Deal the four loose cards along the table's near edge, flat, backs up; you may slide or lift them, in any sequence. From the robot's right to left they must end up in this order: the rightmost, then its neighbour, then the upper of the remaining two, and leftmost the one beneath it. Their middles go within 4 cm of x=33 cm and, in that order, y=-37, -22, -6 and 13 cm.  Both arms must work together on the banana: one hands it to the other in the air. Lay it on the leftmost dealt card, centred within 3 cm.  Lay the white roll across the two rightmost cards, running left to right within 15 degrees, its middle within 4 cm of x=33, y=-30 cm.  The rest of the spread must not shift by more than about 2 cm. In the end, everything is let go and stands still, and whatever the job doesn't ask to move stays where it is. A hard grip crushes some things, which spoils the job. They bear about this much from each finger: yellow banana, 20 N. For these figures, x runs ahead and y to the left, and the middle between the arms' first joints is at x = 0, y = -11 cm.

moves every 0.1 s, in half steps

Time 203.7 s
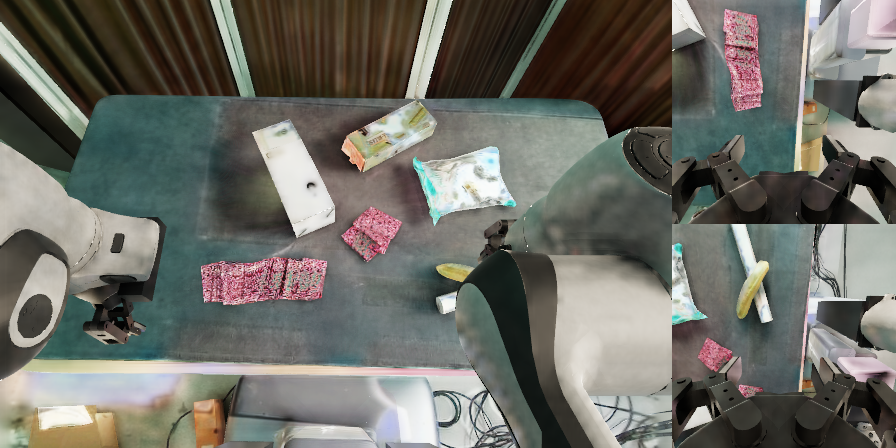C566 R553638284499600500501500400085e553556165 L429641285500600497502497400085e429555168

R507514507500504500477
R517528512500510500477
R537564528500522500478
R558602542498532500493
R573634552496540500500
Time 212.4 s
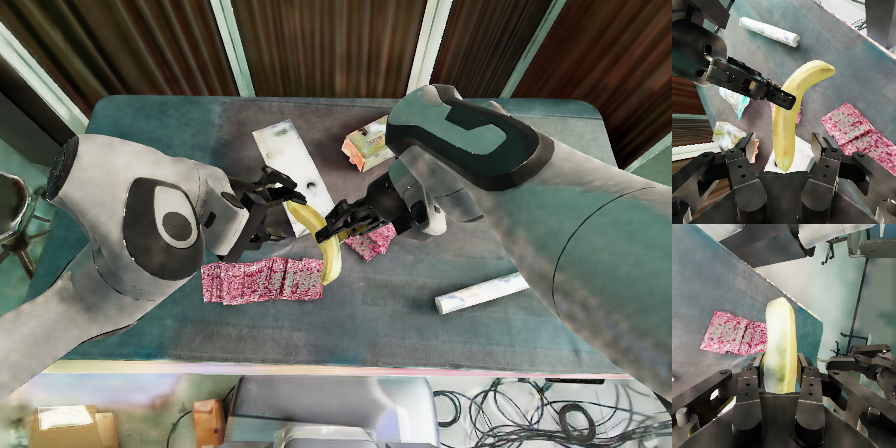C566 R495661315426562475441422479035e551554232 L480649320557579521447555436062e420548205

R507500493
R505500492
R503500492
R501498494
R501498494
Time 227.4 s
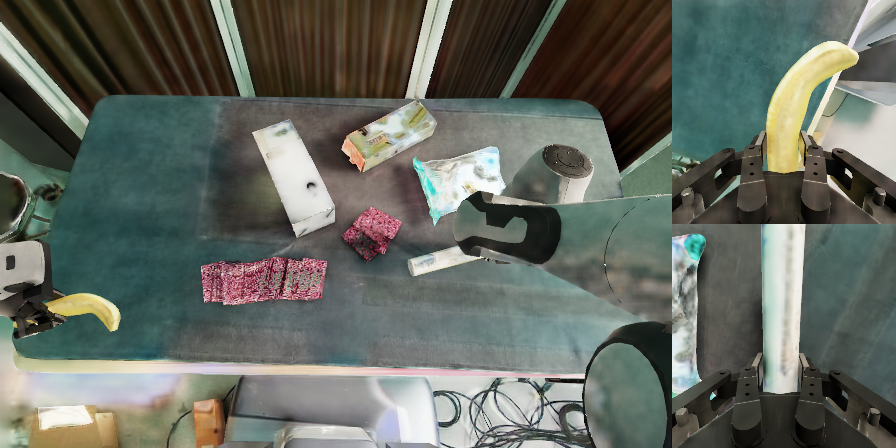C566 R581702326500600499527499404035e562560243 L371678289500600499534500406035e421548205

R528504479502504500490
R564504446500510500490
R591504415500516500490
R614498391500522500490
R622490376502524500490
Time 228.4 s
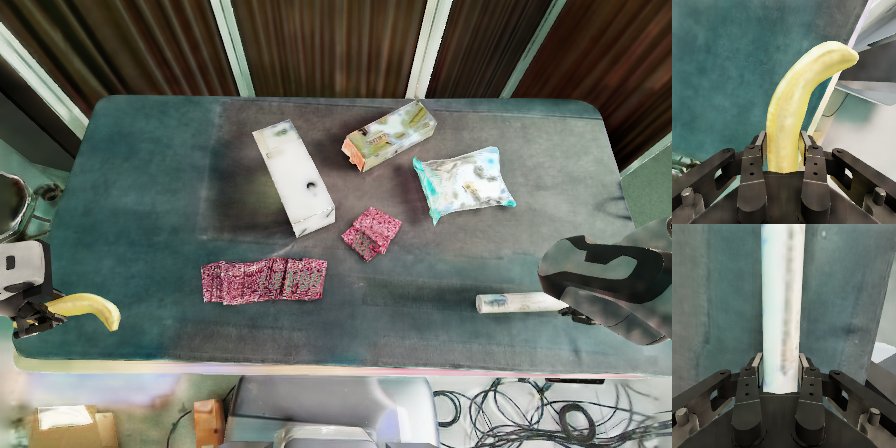C566 R618704295500600499503499400035e571556234 L371678289500600499534500406035e421548205

R536518447502508500490
R513530469
R502538484
R497540494
R496538498
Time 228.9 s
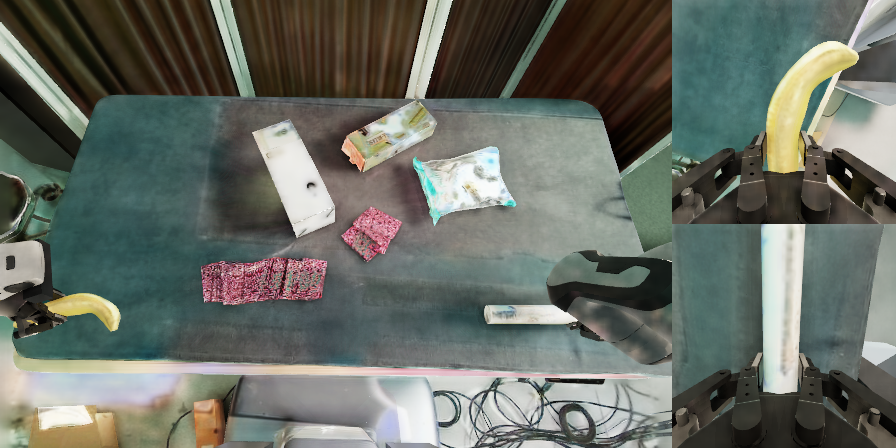C566 R621708290501600500500500400035e573557234 L371678289500600499534500406035e421548205

R498530500
R500520500
R502512502500500502530
R502508502502500502530
R502508504502500502530
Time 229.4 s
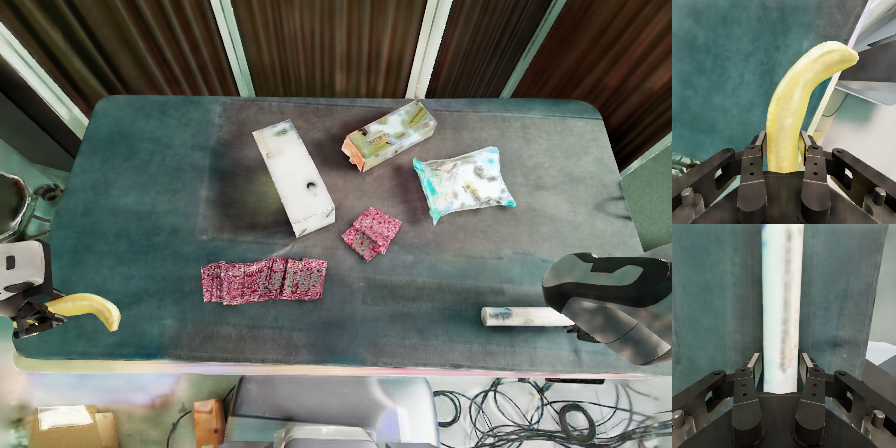C566 R620710290500600500500500400049e574558236 L371678289500600499534500406035e421548205

R502508502500498502523
R502508500500500500512
R502508502
R502506502
R500504502
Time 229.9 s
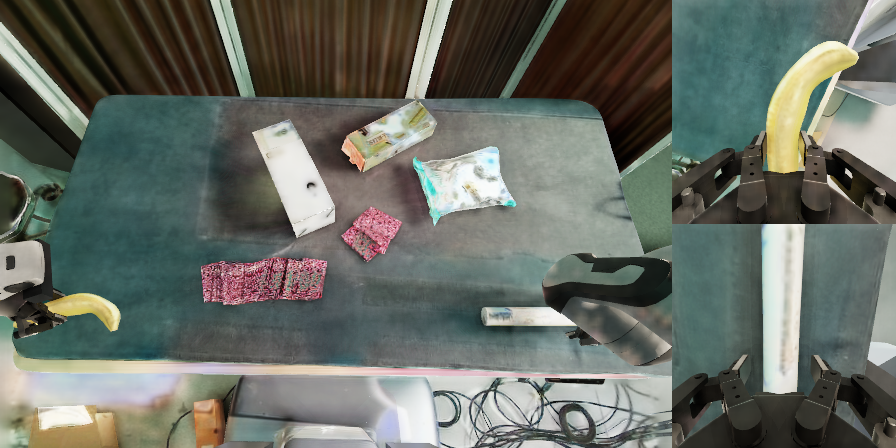C566 R621711290500600500500500400066e575559237 L371678289500600499534500406035e421548205

hold
hold
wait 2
R500478500
R500458500
R490416503500500500494
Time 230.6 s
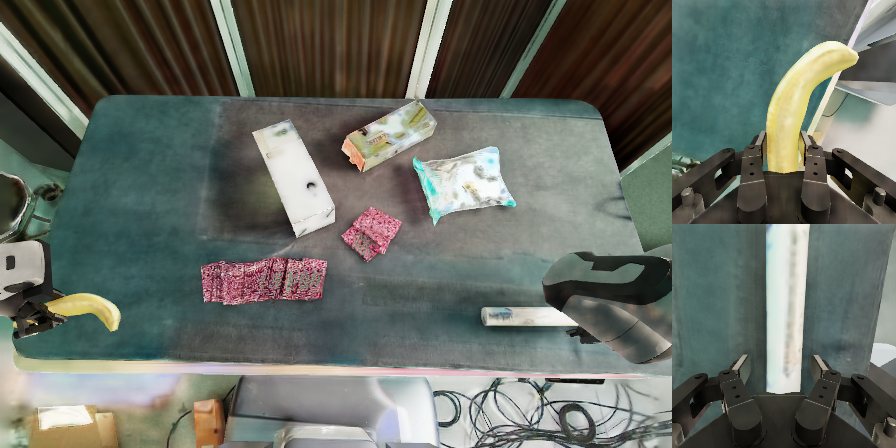C566 R621710291501600501500501400066e574558236 L371678289500600499534500406035e421548205

R478376502498500502494
R430374513498500502494
R387390522
R346424530
R320456529
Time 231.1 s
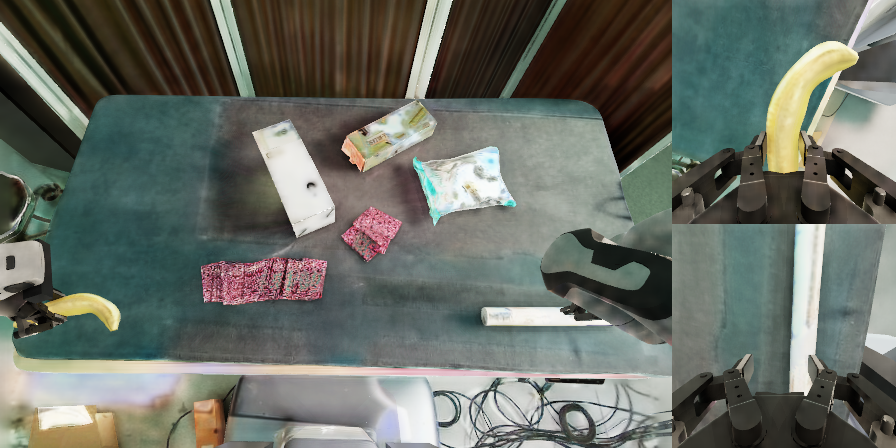C566 R608694299499600502500502400060e566552226 L371678289500600499534500406035e421548205

R314472529
R318478527
R328476526
R336474527
R344474532
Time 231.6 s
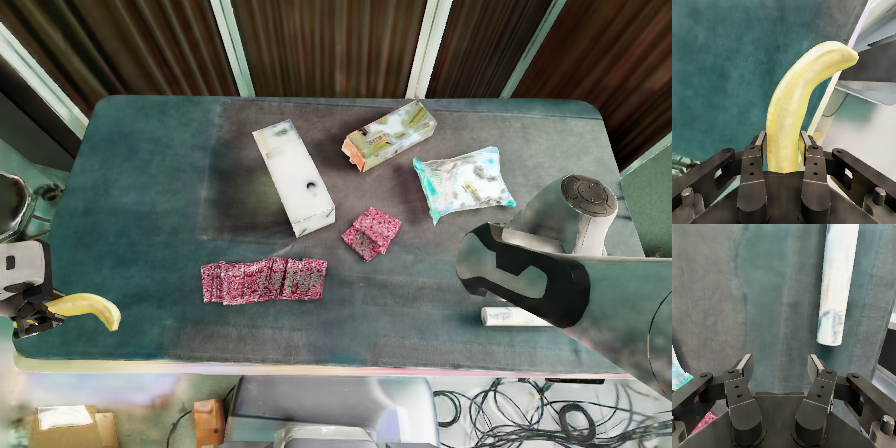C566 R573693310498600501501501400060e558551226 L371678289500600499534500406035e421548205

R351476541496500496500
R359486556485500494500
R366498566470500495500
R376520586452502495500
R385538605440502494500
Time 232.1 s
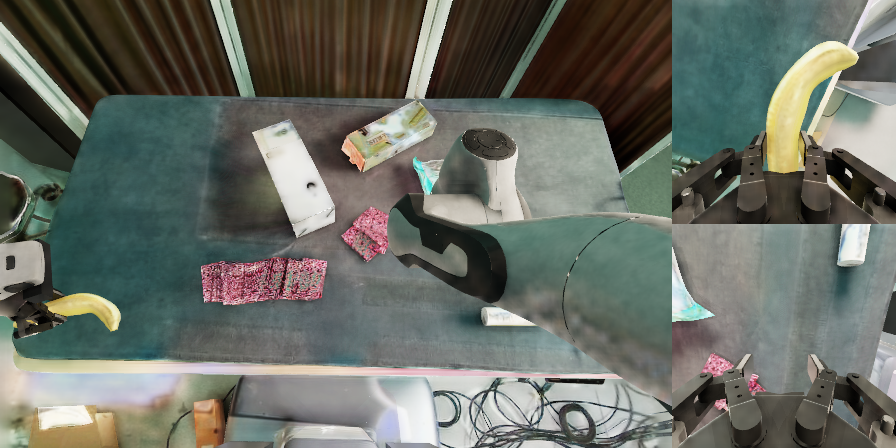C566 R543689320497599488501488401060e553555234 L371678289500600499534500406035e421548205

R395554620434500493500
R409564623437500491500
R441556598451500491500
R455548586459500490500
R460534574461500488500
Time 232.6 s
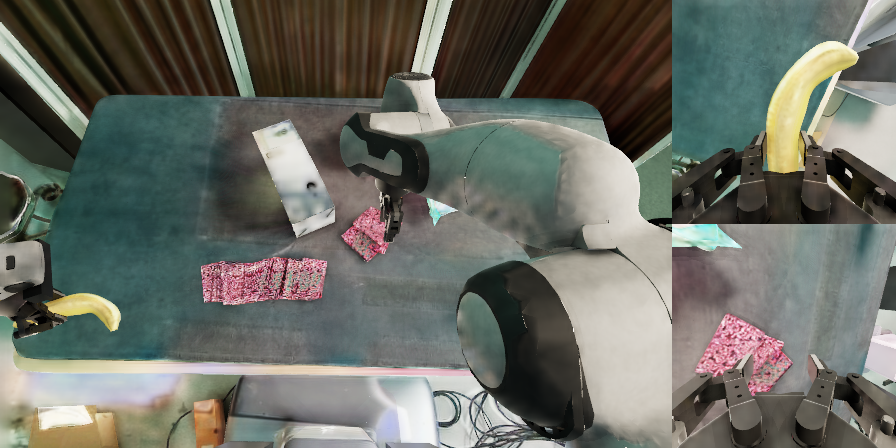C566 R526700336495589455503455411060e549578264 L371678289500600499534500406035e421548205

R469512561469500489500
R474500554477500488500
R488494537485500488500
R500488520491500487500
R507484509495500487500
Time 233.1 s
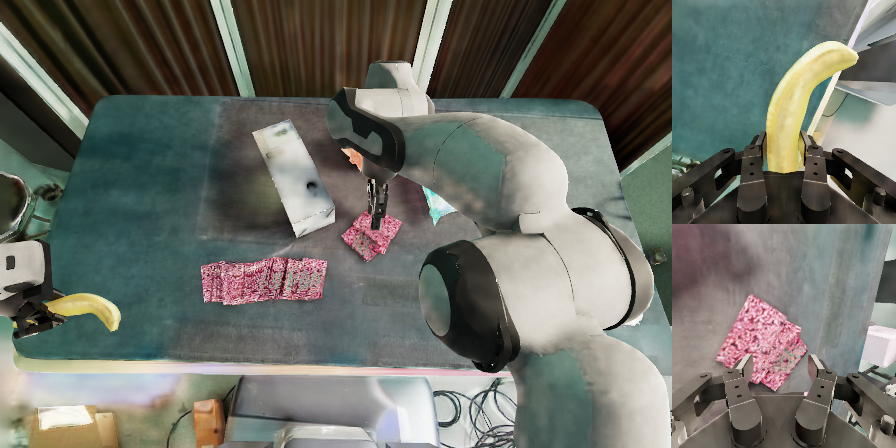C566 R520703344496583445503445416060e546595275 L371678289500600499534500406035e421548205

R512480503497500488500
R512478499497500488500
R512478497497500488500
R512482499499498488500
R508488499501498492500
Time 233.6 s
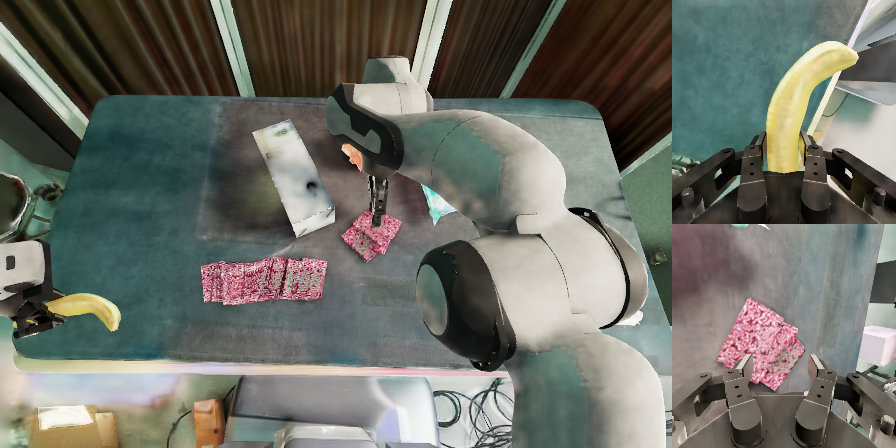C566 R521701344498583444501444417060e546595275 L371678289500600499534500406035e421548205

R506494499
R506496497
R506498497
R506496497
R502496496
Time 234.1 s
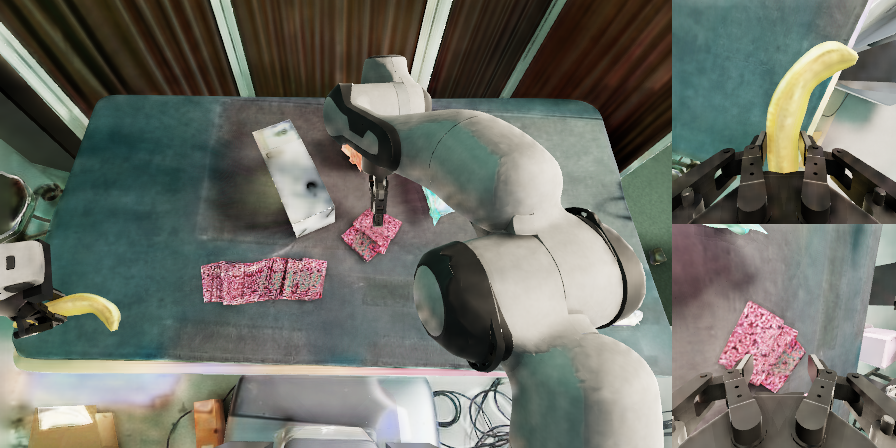C566 R522701344500583444500444417060e545595275 L371678289500600499534500406035e421548205

R500496496
R500496496
R500496496
R500498496
R501500494
R501500494
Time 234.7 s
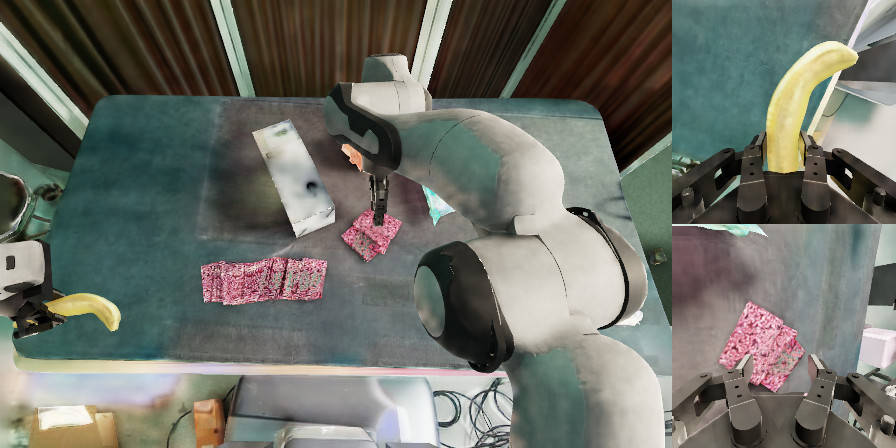C566 R522701344500583444500444417060e545595275 L371678289500600499534500406035e421548205

R498500496
R498500498
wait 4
R504514504
R510524505498500502500
R513538507
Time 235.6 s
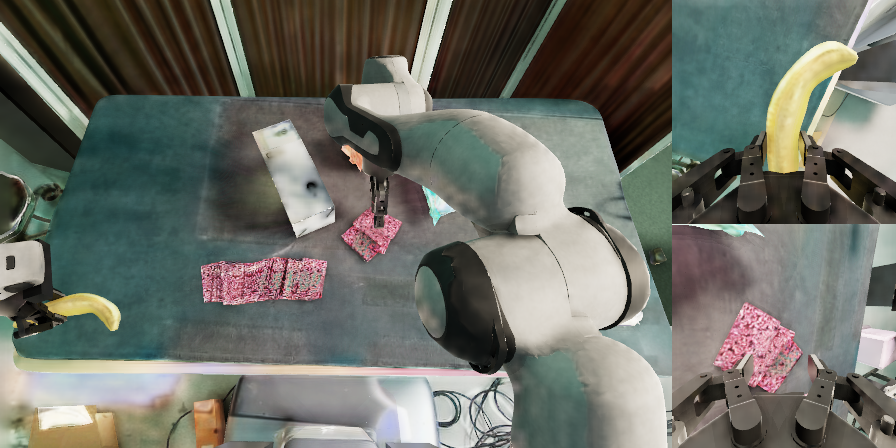C566 R522701343500583444500444417060e545595275 L371678289500600499534500406035e421548205

R517548510496500502500
R513556511
R507560515
R502554518
R500546522
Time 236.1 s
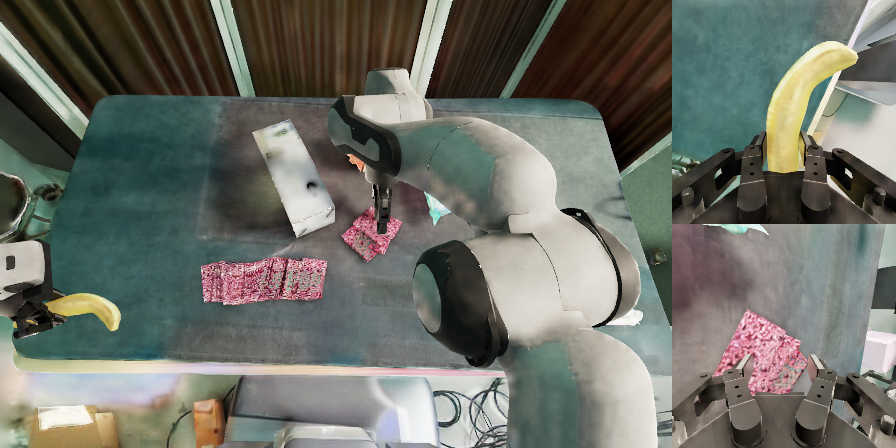C566 R524707342501581442500442419060e545597276 L371678289500600499534500406035e421548205

R504532517
R507522509
R517518488
R525516468
R536514445
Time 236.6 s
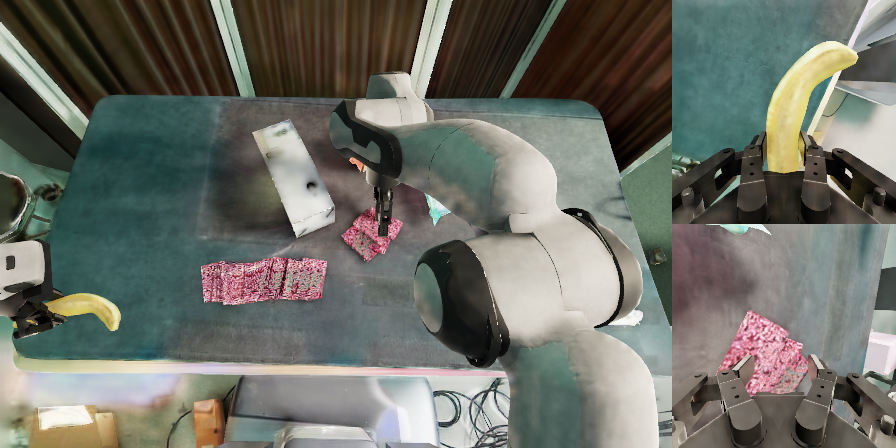C566 R526709340501582442500442418060e546596276 L371678289500600499534500406035e421548205

R542512428
R543508418
R543504414
R541502414
R541500416
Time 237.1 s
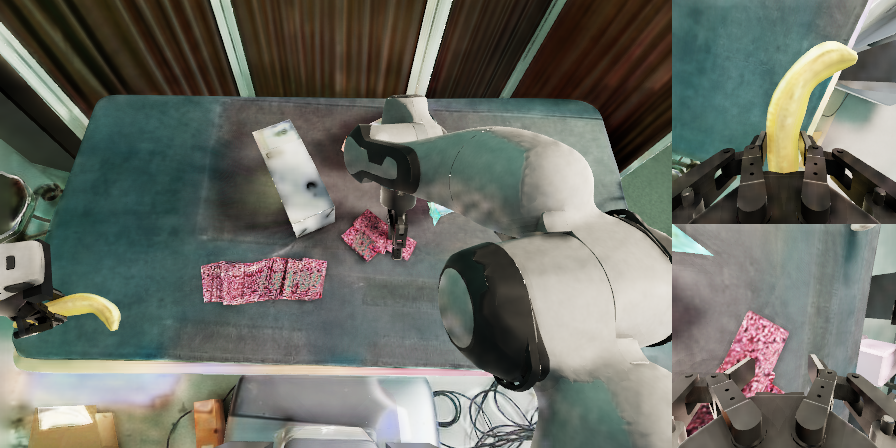C566 R533710327501581441500441419060e549585270 L371678289500600499534500406035e421548205

R539500418
R539502420
R539502420
R538504422
R538504422
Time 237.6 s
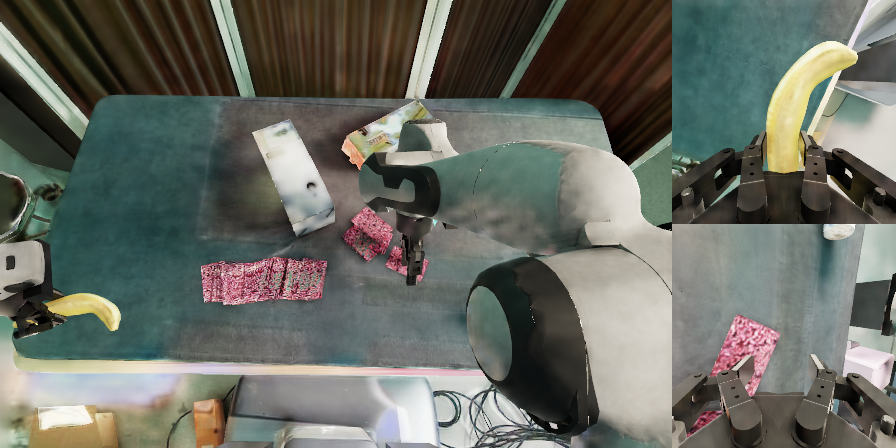C566 R539709312500581441500441419060e551575262 L371678289500600499534500406035e421548205

R540504422
R540504422
R540504424
R540504426
R540504428
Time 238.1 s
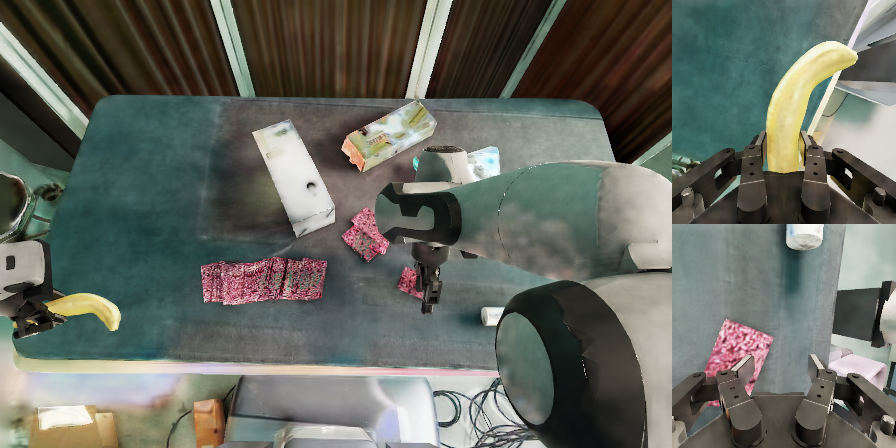C566 R546709297500581441500441419060e553568255 L371678289500600499534500406035e421548205

R540504428
R542502428
R542502430
R542502430
R541502434
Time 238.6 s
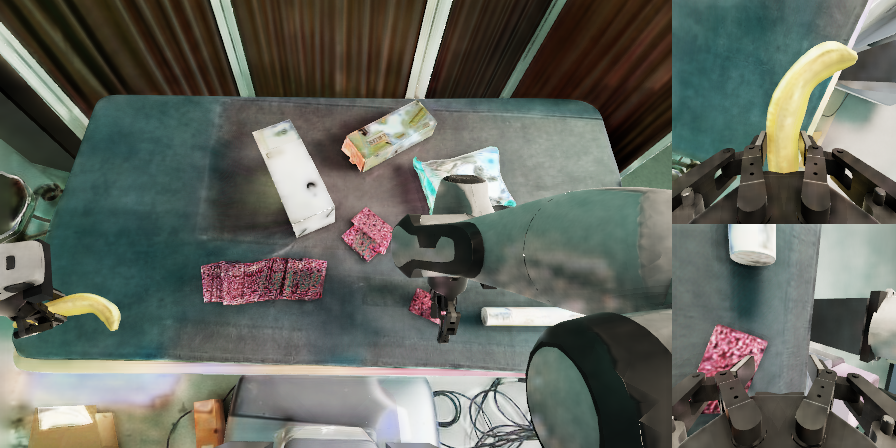C566 R553709282500581441500441419060e555562248 L371678289500600499534500406035e421548205

R539504438
R531506455
R525510470
R517510490
R512512501
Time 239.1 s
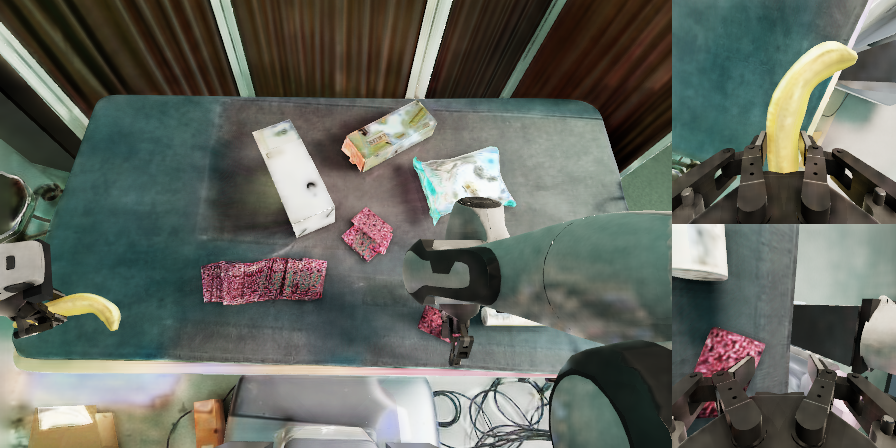C566 R556710273500581441500441419060e556559243 L371678289500600499534500406035e421548205

R509490509
R509468513
R504440523
R499414530
R473422570
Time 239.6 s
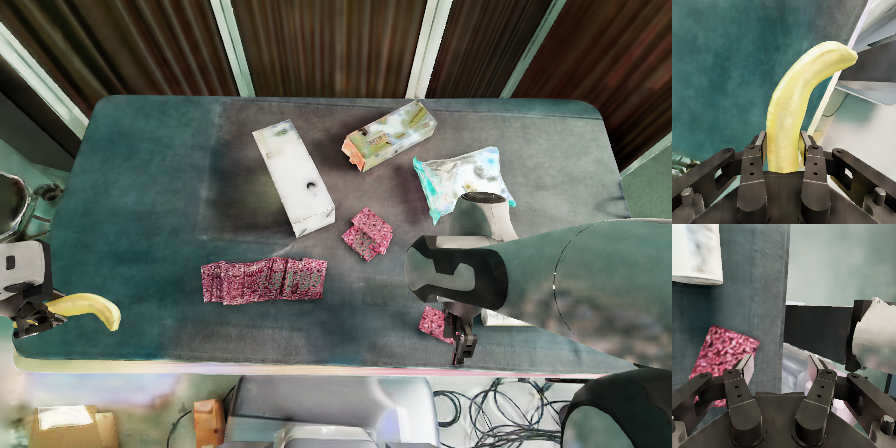C566 R557704274500581442500442419060e555557240 L371678289500600499534500406035e421548205

R448440611
R422464647
R404486667500504500500
R395504676
R393520678494506501500
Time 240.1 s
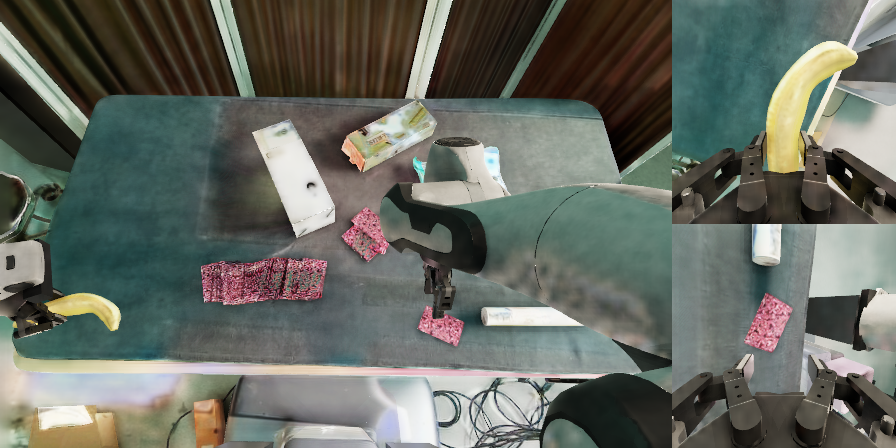C566 R545694296502584446502446416060e552559242 L371678289500600499534500406035e421548205

R395528678494506501500
R397530680494508501500
R399530674494508501500
R402528671494508501500
R410532651492508503500
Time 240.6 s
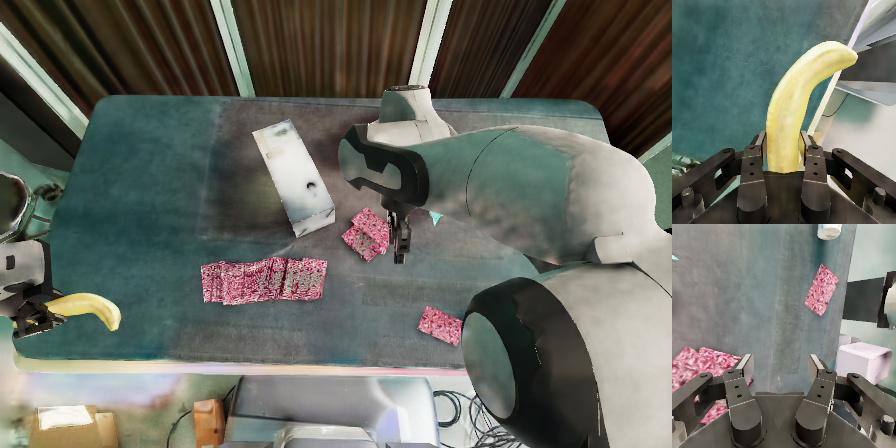C566 R529695324503585447503447415060e548573260 L372678289500600499534500406035e421548205

R420538632492510503500
R439538602494510503500
R454534578494510503500
R467524551494508501500
R476514534494508501500
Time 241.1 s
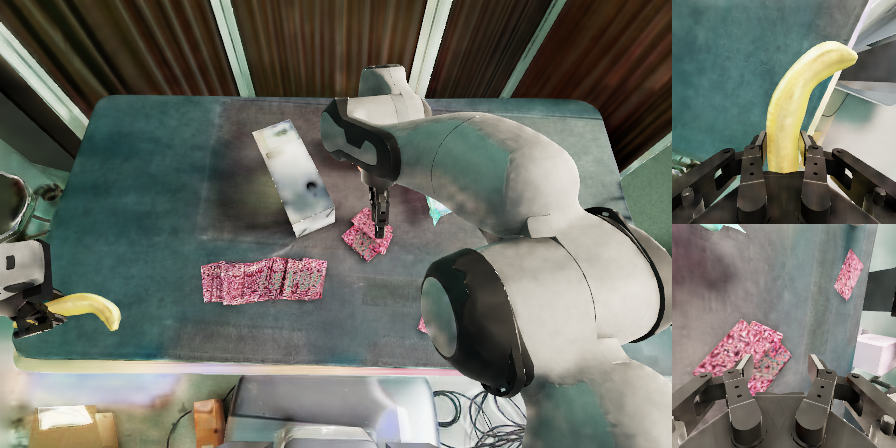C566 R522700338503584446503446416060e545587270 L372678289500600499534500406035e421548205

R480510522496508502500
R482508518496508502500
R482508514496508502500
R482508514496508502500
R484508516498506502500
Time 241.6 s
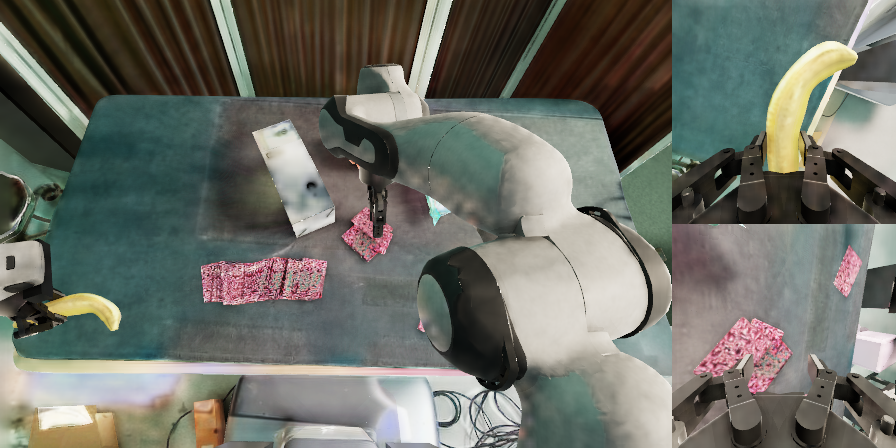C566 R521700338502583444501444417060e544589272 L372678289500600499534500406035e421548205

R488506519
R492498517
R497494514
R499490508
R500492502
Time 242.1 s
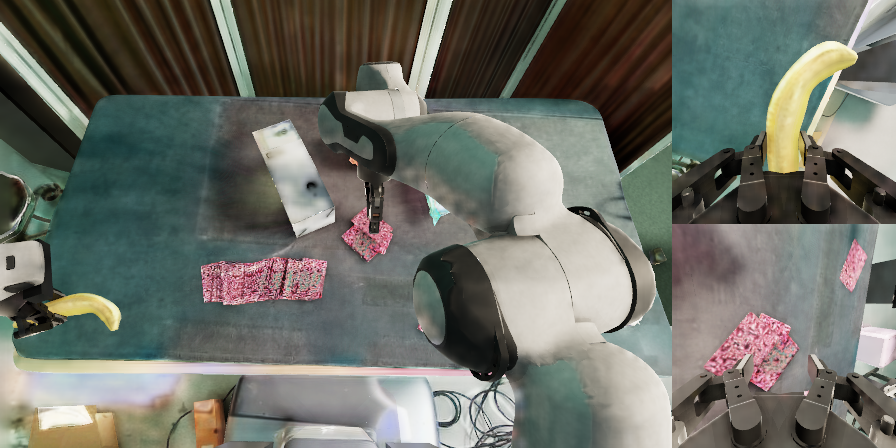C566 R519701341500583444500444417060e544592273 L372678289500600499534500406035e421548205

R500496498
R501498494
R503498494
R503498494
R503498494
R503498494
R503498494
R503498494
R503498494
R502498496
R502496498
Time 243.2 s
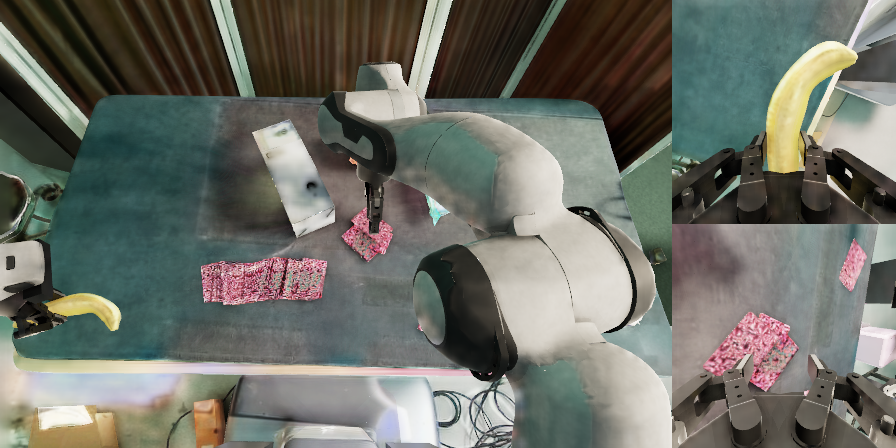C566 R519701340500583444500444417060e544592273 L372678289500600499534500406035e421548205

R502496498
R502496500
hold
hold
hold
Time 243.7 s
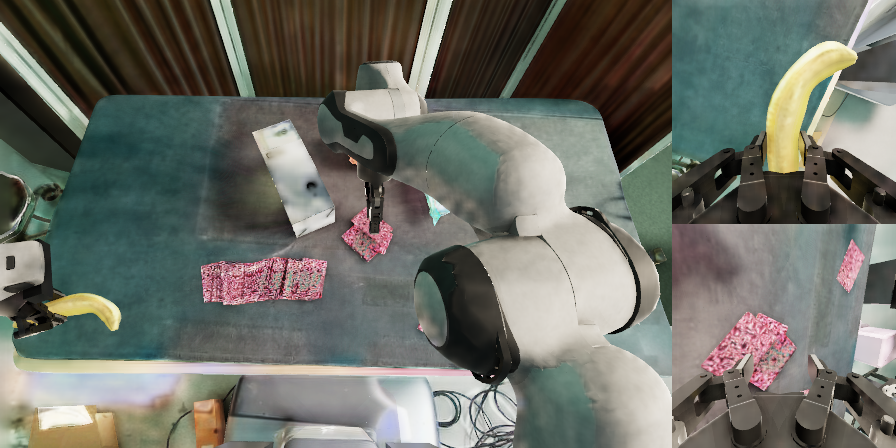C566 R519700340501583444500444417060e544591273 L372678289500600499534500406035e421548205

R502504502
R502504502
R502504504
R502502504
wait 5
R506512503
R512524505498500500500
R517536508
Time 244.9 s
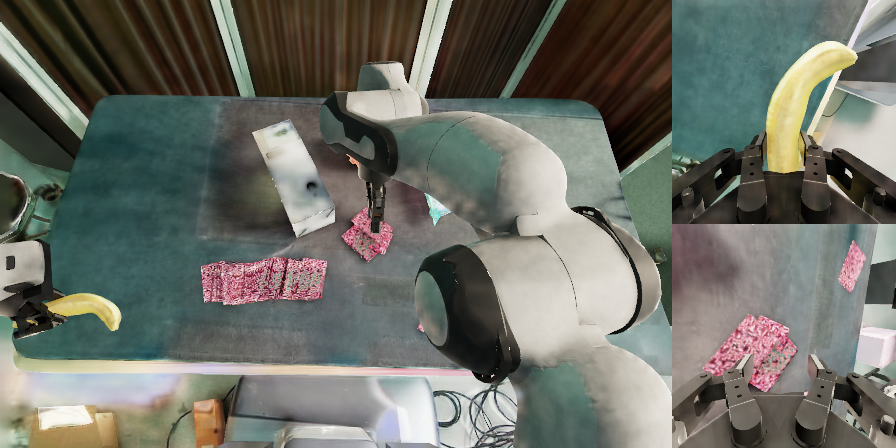C566 R520701340500583444499444417060e544591273 L372678289500600499534500406035e421548205

R519548510496500502500
R513554511
R509556511
R503550514
R498542516
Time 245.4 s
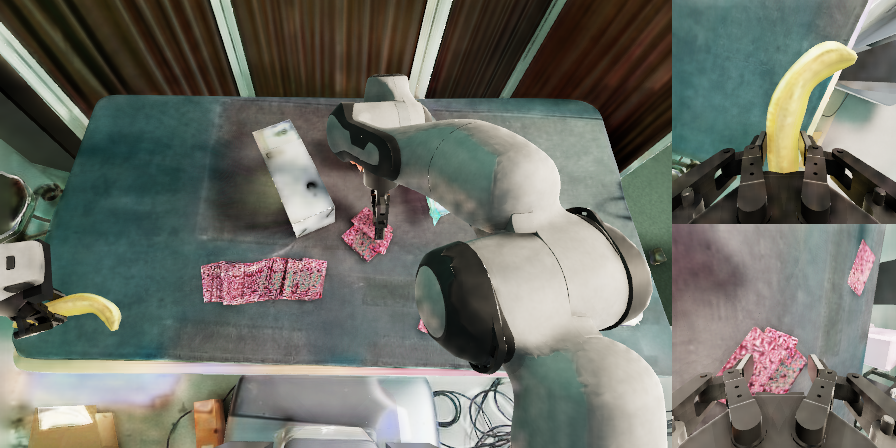C566 R523708339500582443498443418060e545594275 L372678289500600499534500406035e421548205

R501526510
R506518505
R520514486
R532512467
R542510446
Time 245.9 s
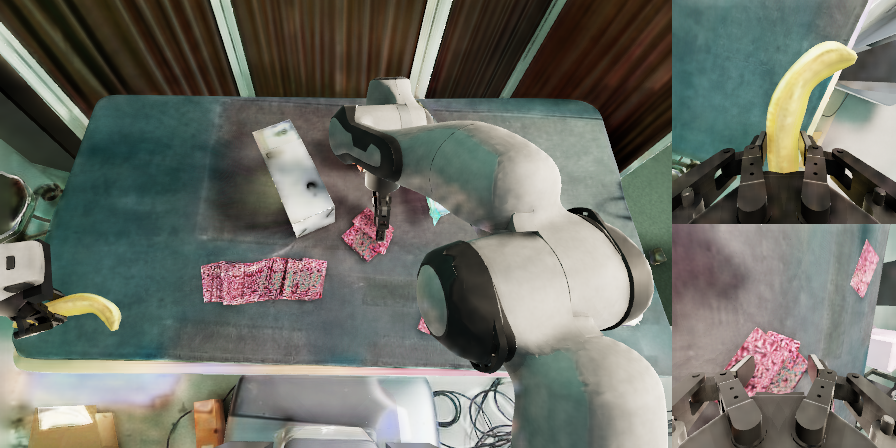C566 R525709338499582443498443418060e546593274 L372678289500600499534500406035e421548205

R548506427
R543500412
R536496405498494502500
R524492402498494500500
R516492401498494502500
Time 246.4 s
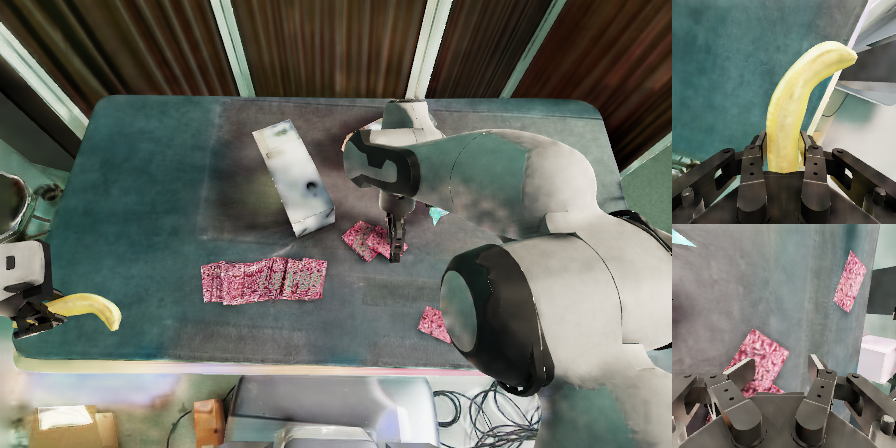C566 R531710325499581442498442419060e549584269 L372678289500600499534500406035e421548205

R508494402
R502496404
R494498405
R486498406
R480498407
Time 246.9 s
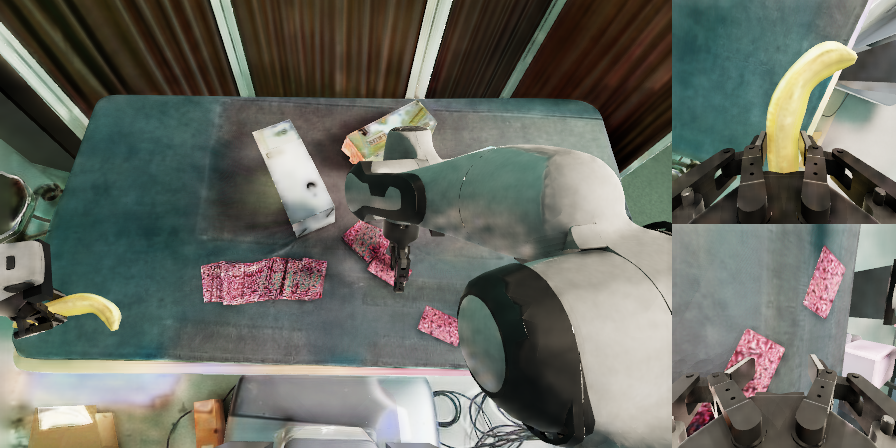C566 R532710308500581441498441419060e549574262 L372678289500600499534500406035e421548205

R475496409
R471496411
R469496410
R469496412
R467496412
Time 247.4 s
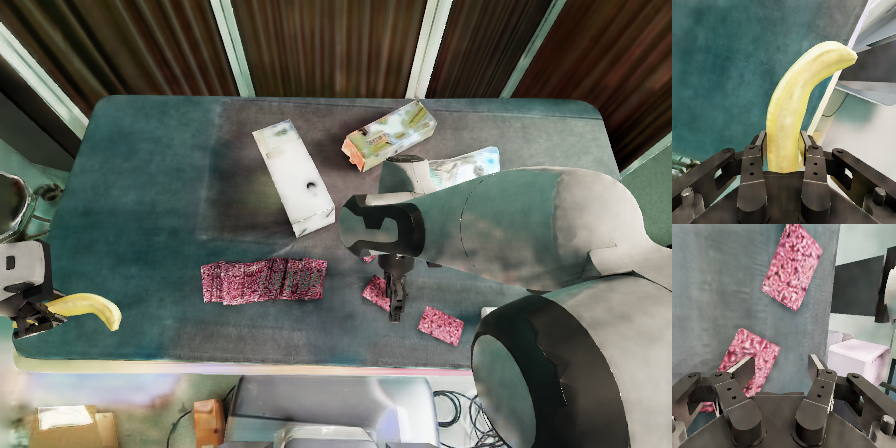C566 R528710293499581441500441419060e548568255 L372678289500600499534500406035e421548205

R465496414
R465496414
R466498420
R468498422
R474500441
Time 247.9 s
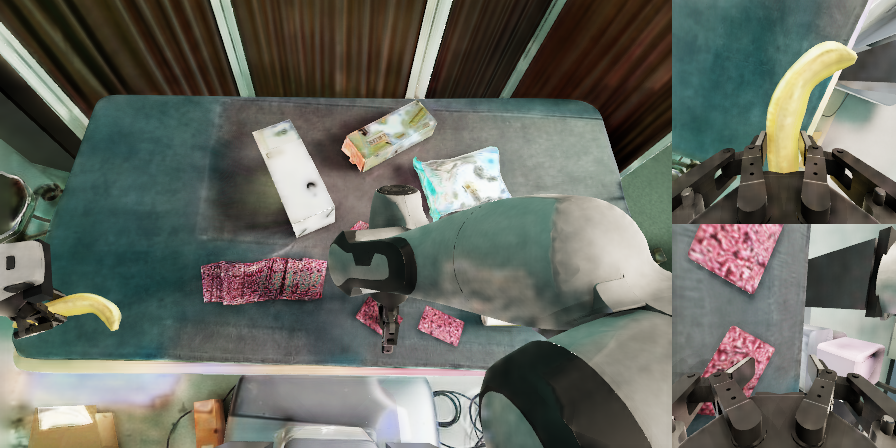C566 R523710278499581441500441419060e547563248 L372678289500600499534500406035e421548205

R479502456
R482504476
R485504488
R486486497
R486466499
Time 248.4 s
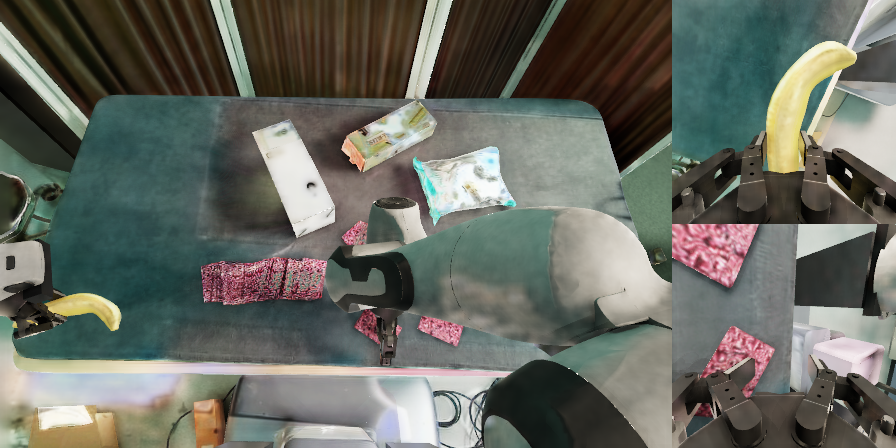C566 R522711274500581442500442419060e546561246 L372678289500600499534500406035e421548205

R485438507
R485412512
R478416554
R472430594502500498500
R466456635
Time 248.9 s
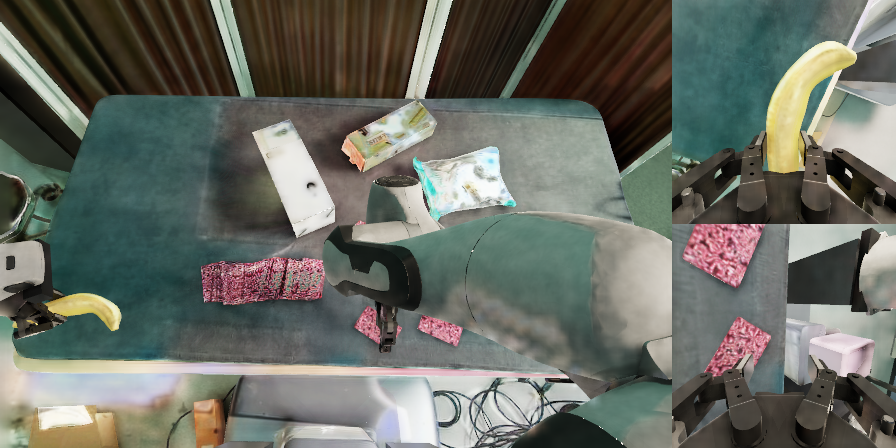C566 R521699281499583444500444417060e546558241 L372678289500600499534500406035e421548205

R465478659500498498500
R468498672
R471514678494496497500
R474528674492496495500
R474536668492496495500
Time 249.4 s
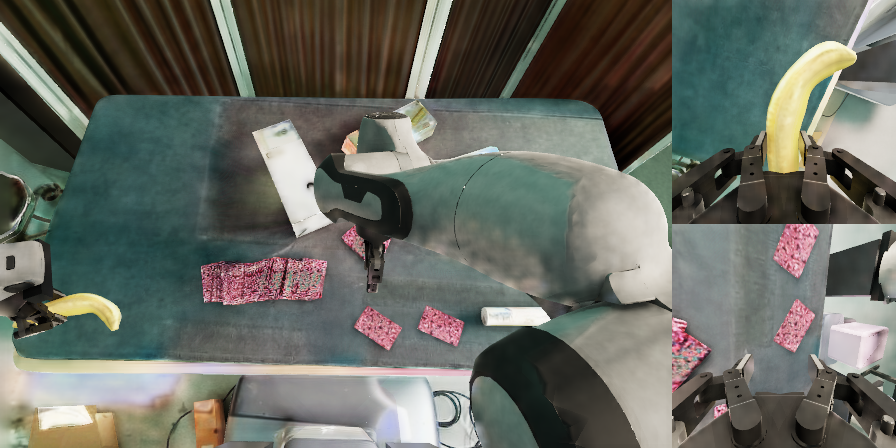C566 R516695309497585447500447415060e546566252 L372678289500600499534500406035e421548205

R477540646493496493500
R479540626493496493500
R484534595495496493500
R489526571495494493500
R493518544495494493500
